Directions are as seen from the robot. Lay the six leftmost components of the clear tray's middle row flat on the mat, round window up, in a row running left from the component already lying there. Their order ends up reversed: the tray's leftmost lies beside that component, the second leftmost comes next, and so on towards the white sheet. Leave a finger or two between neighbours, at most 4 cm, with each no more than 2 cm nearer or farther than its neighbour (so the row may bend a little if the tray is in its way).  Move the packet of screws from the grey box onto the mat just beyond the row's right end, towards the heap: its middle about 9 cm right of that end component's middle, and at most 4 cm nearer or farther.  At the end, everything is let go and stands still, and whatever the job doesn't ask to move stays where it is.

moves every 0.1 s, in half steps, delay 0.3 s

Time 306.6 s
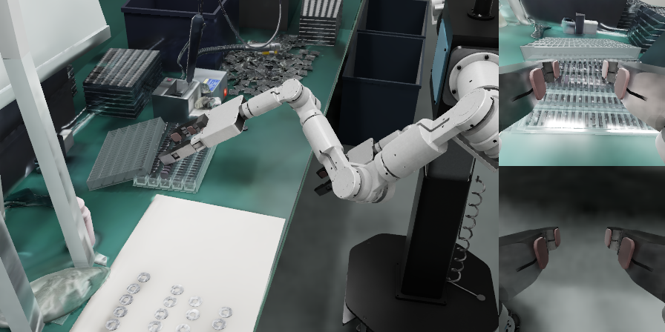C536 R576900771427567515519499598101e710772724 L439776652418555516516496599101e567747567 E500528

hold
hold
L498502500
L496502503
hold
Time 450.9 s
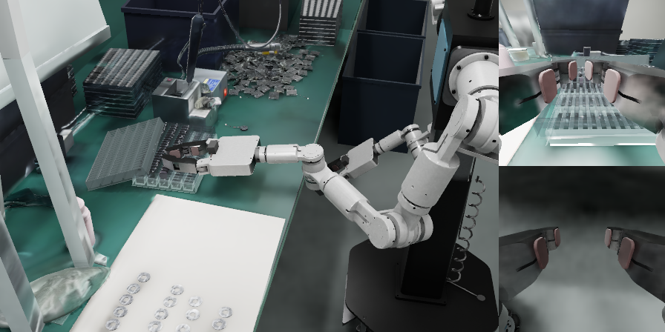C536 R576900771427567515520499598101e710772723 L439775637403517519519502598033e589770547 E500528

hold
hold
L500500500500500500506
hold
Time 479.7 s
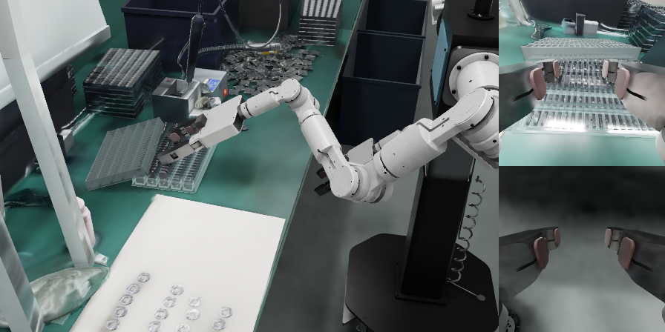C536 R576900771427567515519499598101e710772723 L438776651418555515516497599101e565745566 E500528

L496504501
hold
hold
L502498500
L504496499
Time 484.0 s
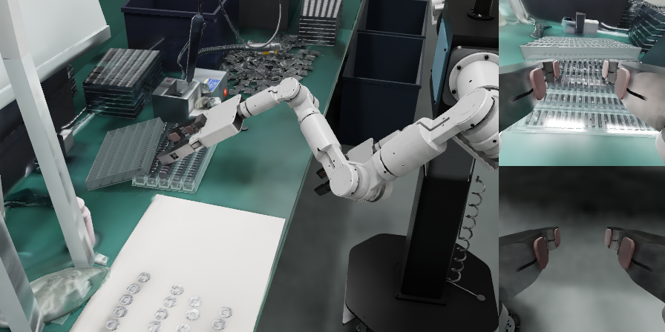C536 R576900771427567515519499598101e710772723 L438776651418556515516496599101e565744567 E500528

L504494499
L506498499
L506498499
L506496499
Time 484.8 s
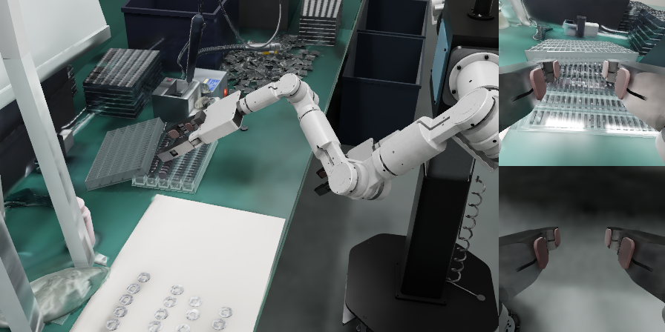C536 R576900771427567515519499598101e710772723 L438773651418556515515496599101e564744567 E500528

L506500499
L506500499
L504502499
L504500497
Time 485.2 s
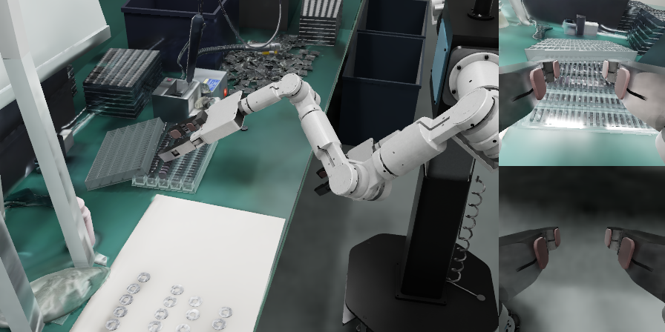C536 R576900771427567515519499598101e710772723 L439773651418556515516496599101e564744567 E500528

hold
hold
hold
hold
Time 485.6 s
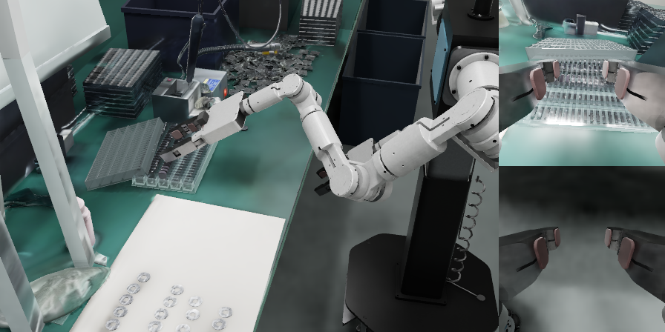C536 R576900771427567515519499598101e710772723 L440773651418556515516496599101e565745567 E500528

hold
L500502500
L498506500
L498506500
hold
L500504500
L500504500
L500504500
L500504500
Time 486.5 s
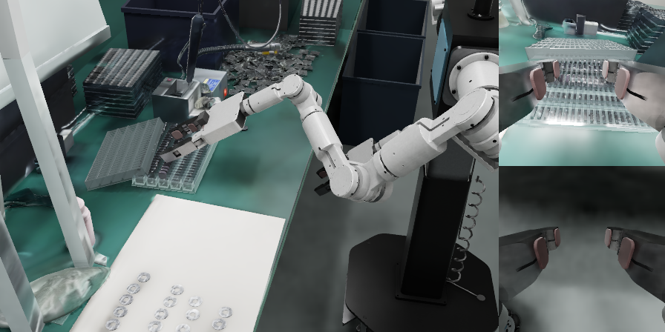C536 R576900771427567515519499598101e710772723 L440773651418555516516496599101e565745566 E500528

L500504500
L500506500
L500506500
hold
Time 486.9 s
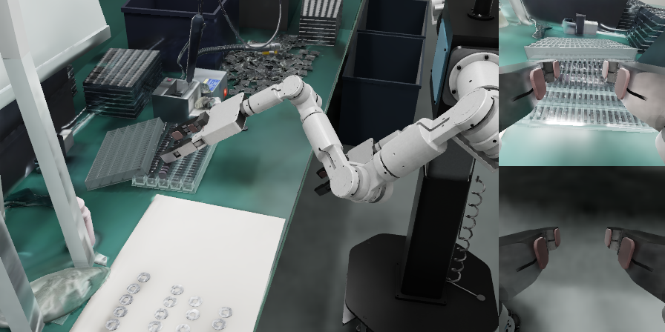C536 R576900771427567515519499598101e710772723 L440774651418555516516496599101e565745566 E500528

L500504500
L500506500
L500504500
hold
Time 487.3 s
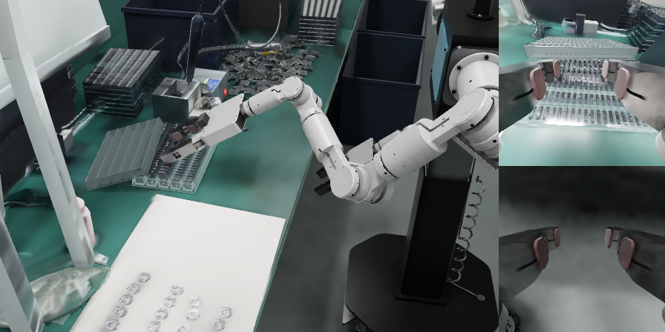C536 R576900771427567515519499598101e710772723 L440775651418555515516496599101e565746566 E500528

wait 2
L498502500501498496500
L498504498501498494500
L496500501499500494500
L496500501498500492500
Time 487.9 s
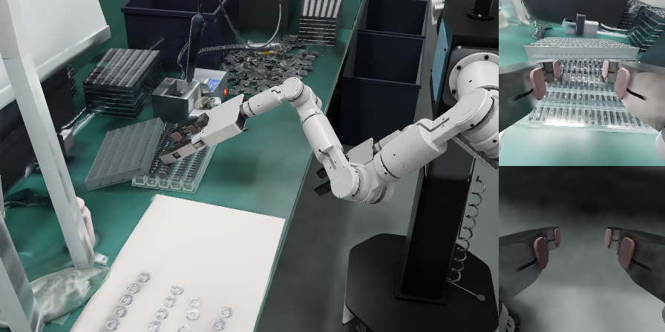C536 R576900771427567515519499598101e710772723 L439775651418555515516497599101e565745567 E500528

L496500501500500492500
L496500503499500494500
L496500503499500494500
L496500503499500494500
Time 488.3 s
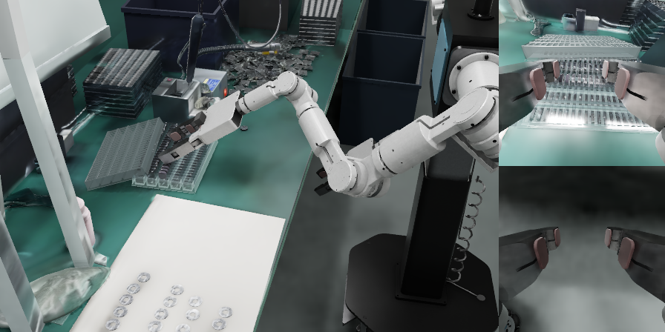C536 R576900771427567515519499598101e710772723 L439775651421560515516496599101e563741569 E500528

L496500501e485478497
L496500501e486484491
L496500499
L498502500
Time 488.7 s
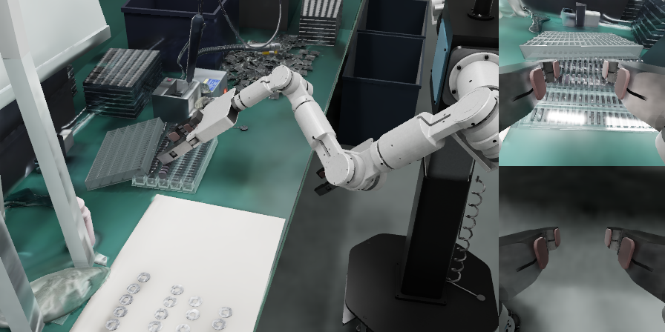C536 R576900771427567515519499598101e710772723 L438775652424563515516496599102e561738570 E500528

hold
hold
L502500500
L502498500
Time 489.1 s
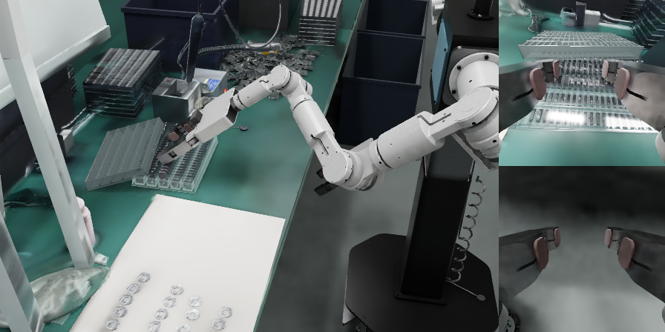C536 R576900771427567515519499598101e710772723 L438776652424563514516497599101e560737569 E500528

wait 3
L498502500
hold
hold
L502498500
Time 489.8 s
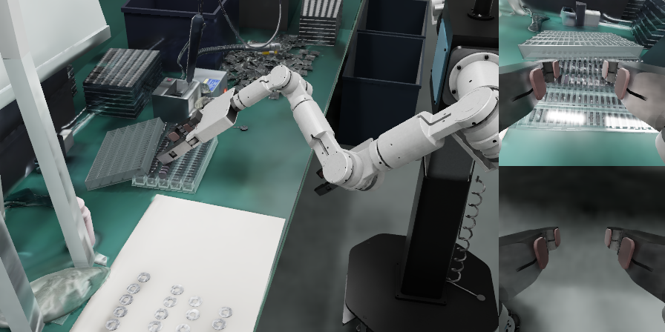C536 R576900771427567515519499598101e710772723 L438776652424563515516496599101e560737569 E500528

L504496499
hold
hold
L498502500
L496502501
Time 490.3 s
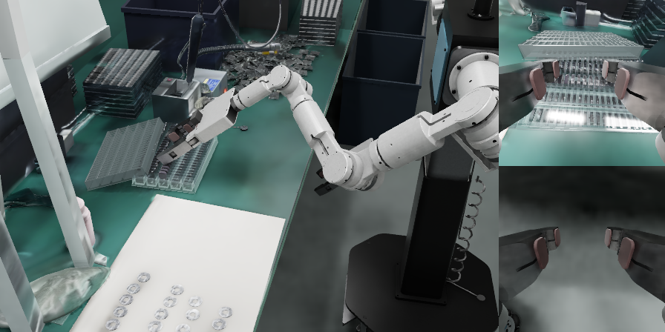C536 R576900771427567515519499598101e710772723 L438776652424563514516496599101e560737569 E500528

hold
hold
hold
hold
hold
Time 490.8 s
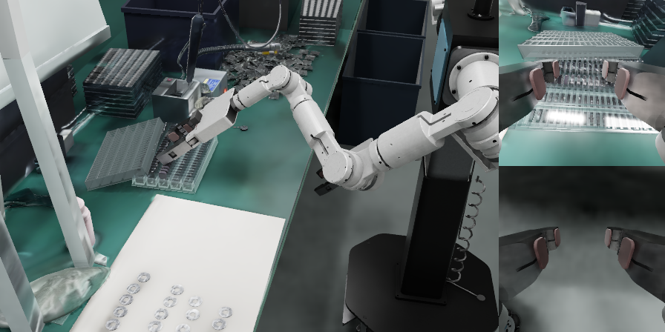C536 R576900771427567515519499598101e710772723 L438776652424563514516496599101e560736570 E500528

hold
L502498500499500494500
L502496500498500488500
L500494500500500492500
L500496500
L498500500
L498502500
hold
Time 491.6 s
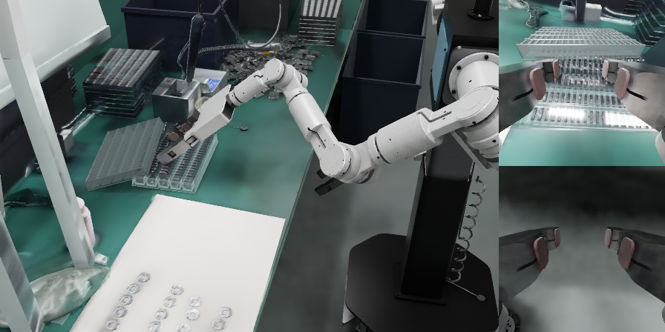C536 R576900771427567515520499598101e710772723 L438776652427567514516496599101e558732571 E500528

Le493490495
L500498500499498496500e486474501
L500496498498498490500
L500494500499500494500
L500494502
L498500500
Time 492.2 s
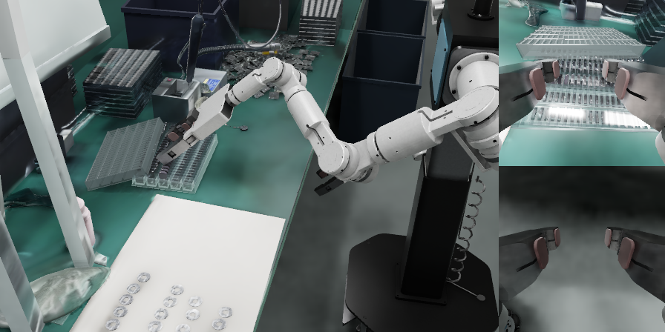C536 R576900771427567515519499598101e710772723 L437776652430570513516497599101e557730571 E500528

L496502501
hold
hold
L502498500
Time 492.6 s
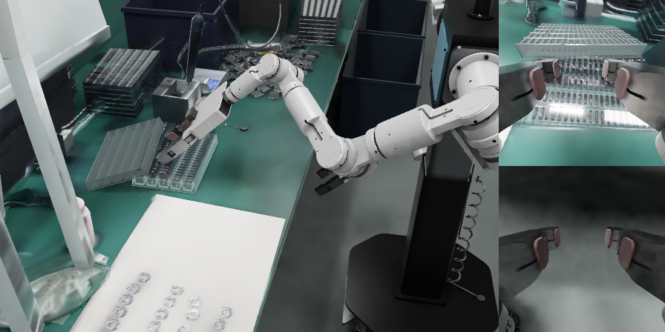C536 R576900771427567515520499598101e710772723 L437776652430570513515496599102e556727572 E500528

L504496499500500498500
Le493486497
Le493490495
L498500498
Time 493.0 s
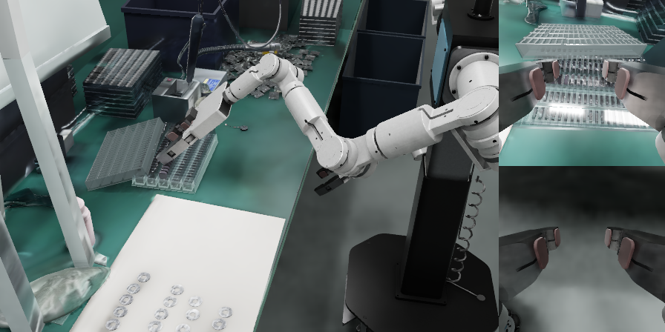C536 R576900771427567515519499598101e710772723 L437776652431571513515497599101e556727572 E500528

L496502501
hold
hold
hold
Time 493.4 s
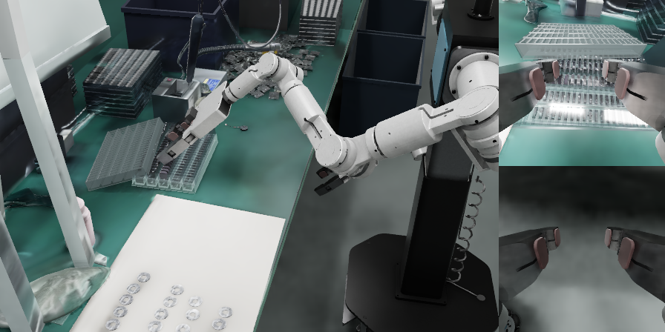C536 R576900771427567515519499598101e710772723 L437776652431571513515496599101e555726572 E500528

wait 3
L502500498
hold
L498496498
L494492501
L490488502
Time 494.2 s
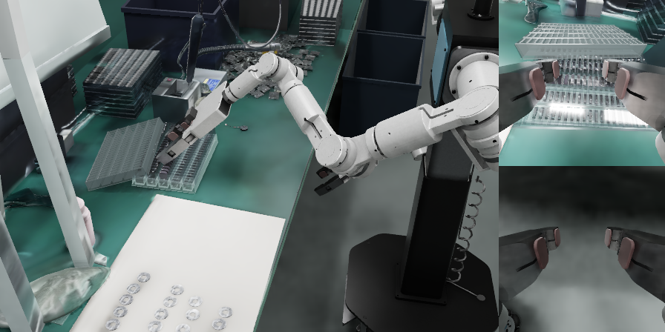C536 R576900771427567515519499598101e710772723 L437776652431571513515496599101e555726572 E500528

L490486502
L490484502
L492486502
L500484492501502514492
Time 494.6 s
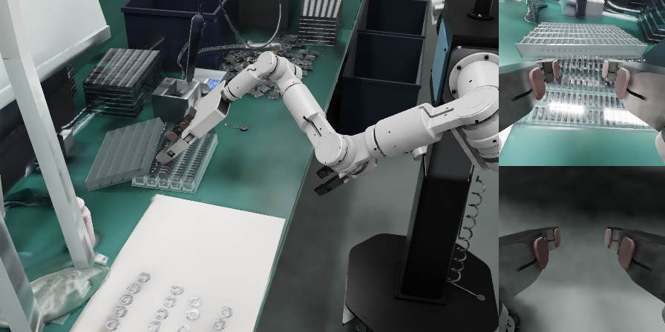C536 R576900771427567515519499598101e710772723 L437776652432572513514496599101e555725572 E500528

L508482480503502526492
L511500484501502516500
L509504482502500518492
L510492478503500526493
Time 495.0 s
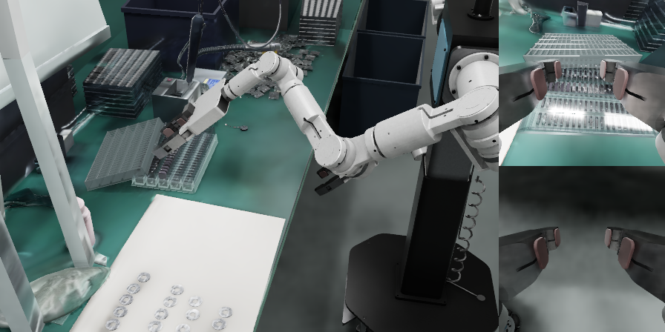C536 R577900771427567516520499598101e710772723 L435771651425564514516496599090e556729568 E500528

L513502485501502516500
L509508484501502516489e549572482
L506502480503502524488e565586479
L511510482502502518500
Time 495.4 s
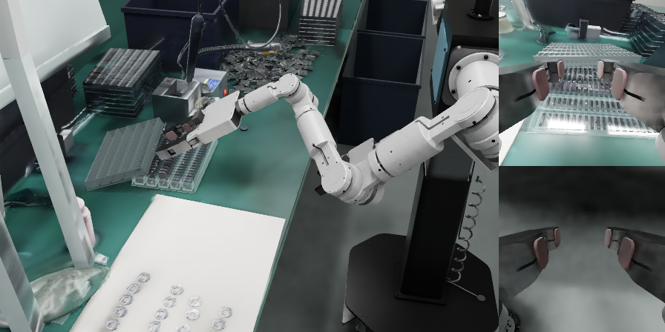C536 R577900771427567515520499598101e710772723 L437772646417554514516498599082e561743559 E500528

L509512484499502515484
L505506483499500516485e546548483
L505504483499500516500e553550489
L509516486500502512500
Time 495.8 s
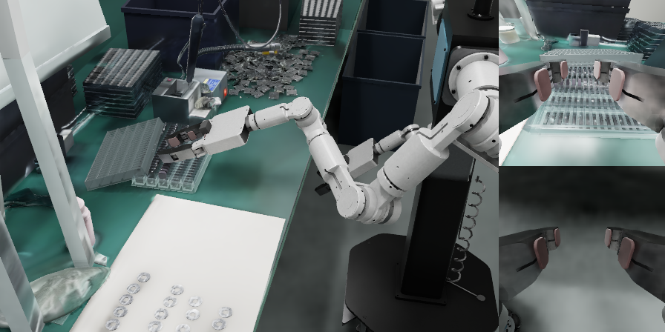C536 R577900771427567515520499598101e710772723 L438770643410539516517499598049e571755554 E500528

L506510491501502506500
L502506489499500506486e530524496
L502502491500500512485e538528498
L504508489500500510500
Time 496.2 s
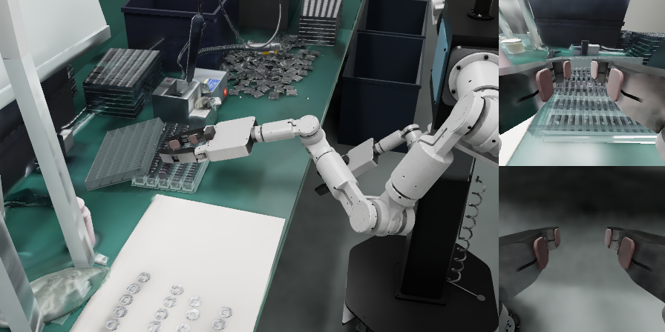C536 R577900771427567515520499598101e710772723 L439773640406531517518501598053e578762551 E500528

L504508489500502508500
L502504491500502510505
L502502491500500508500e526516499
L503504493499500506500e525516505
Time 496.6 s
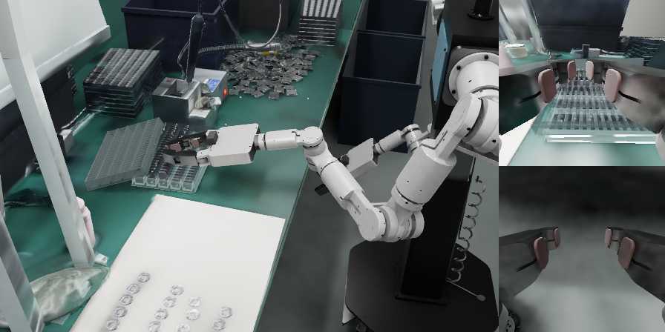C536 R576900771427567515520499598101e710772723 L439771639404522519519501598035e584767549 E500528

L499506496500500502494
L500506498498500500495
L500502498
L500504500500500500505
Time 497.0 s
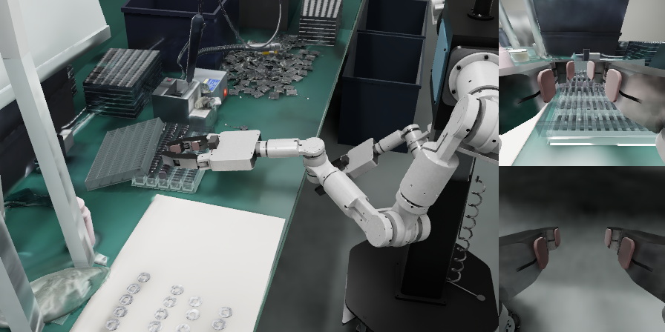C536 R576900771427567515520499598101e710772723 L439772638403518519519502598029e587769547 E500528

L498504500500500500505
L498504500
L500502498e511506504
L500502498e511506504
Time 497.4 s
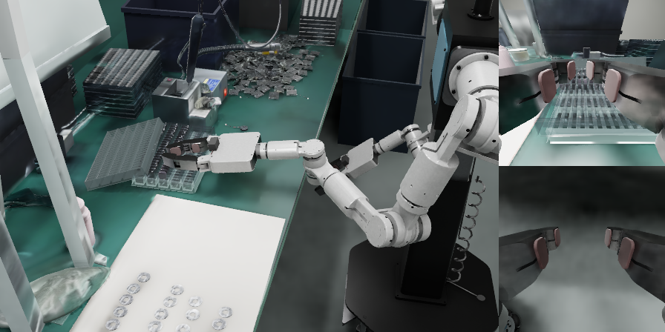C536 R576900771427567515520499598101e710772723 L439773637403518518519503598033e588769547 E500528

L500506498500500502505
L500502500
L500506500
hold
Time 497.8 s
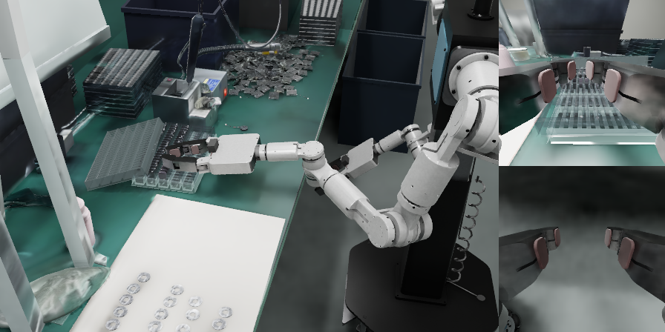C536 R576900771427567515520499598101e710772723 L439774637403517518519503598032e589770548 E500528

hold
L500498500500500500506
L500498500500500500505
hold
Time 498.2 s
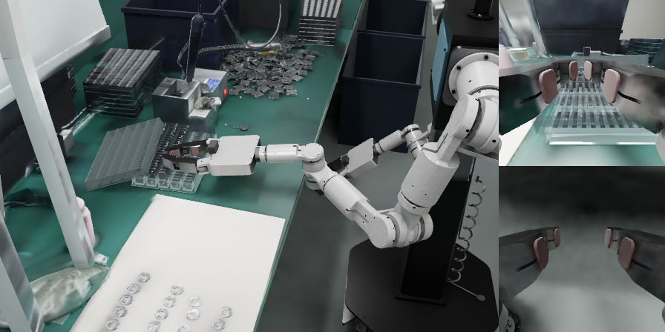C536 R576900771427567515520499598101e710772723 L439775637403517518519503598029e589770547 E500528

hold
hold
hold
L500500500500500500505
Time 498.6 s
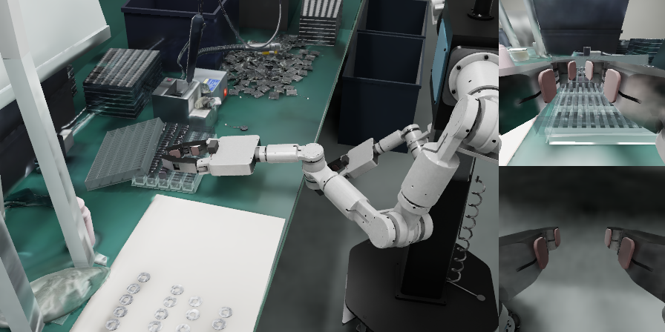C536 R576900771427567515520499598101e710772723 L439775637403517518519503598025e589770547 E500528

hold
hold
hold
hold
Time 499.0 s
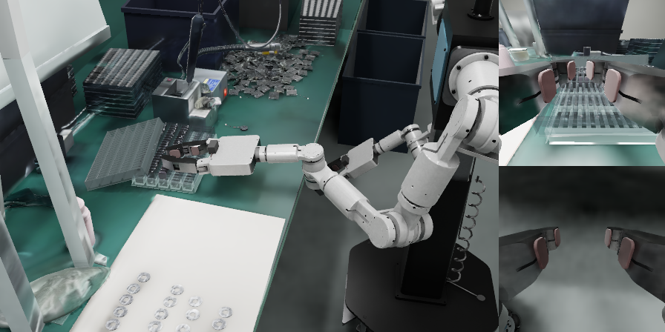C536 R576900771427567515520499598101e710772723 L439775637403517518519503598032e589770547 E500528

L500498500500500500506
hold
hold
hold
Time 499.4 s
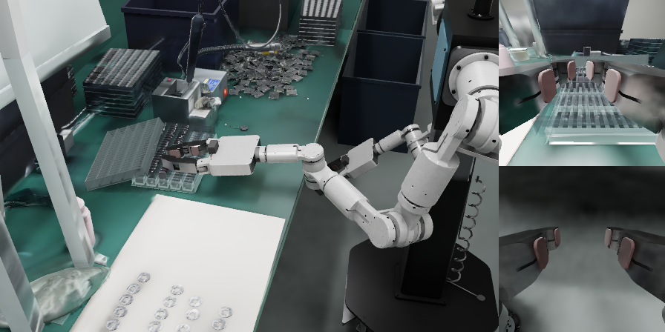C536 R576900771427567515520499598101e710772723 L439775637403517518519503598032e589770547 E500528

hold
L500500500500500500506
L500500500500500500505
hold
